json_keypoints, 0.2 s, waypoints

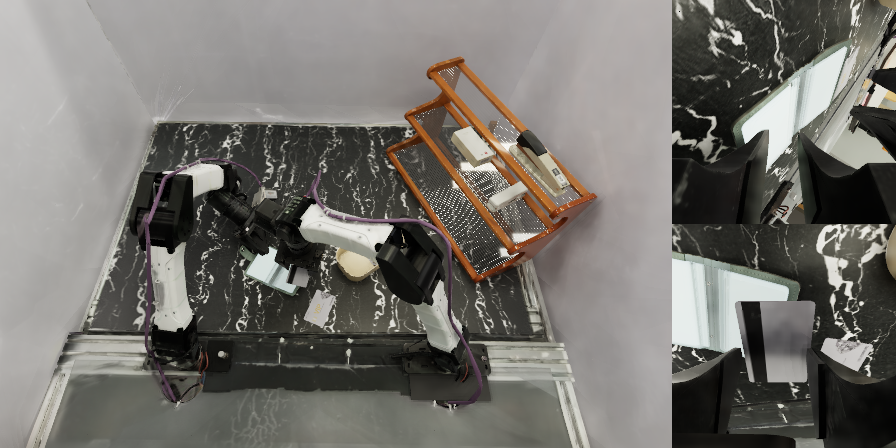R 210 48 61, 21 -2 -98, -24 -97 -3, 53. L 276 153 27, -33 -71 -62, -22 -58 78, 22. Camera -179 -40 931, 51 0 -86, 1 -100 1
{"right": {"points": [184.1, 50.9, 178.6, 218.2, 83.8, 62.5, 200.9, 12.8, 60.3]}, "left": {"points": [315.3, 238.6, 101.5, 271.6, 140.9, 43.3, 280.8, 165.2, 10.6]}}

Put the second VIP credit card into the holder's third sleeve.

{"right": {"points": [181.0, 58.2, 167.5, 218.1, 79.2, 50.2, 194.8, 14.4, 51.5]}, "left": {"points": [317.0, 238.1, 102.5, 273.2, 142.4, 41.3, 283.5, 167.3, 9.3]}}
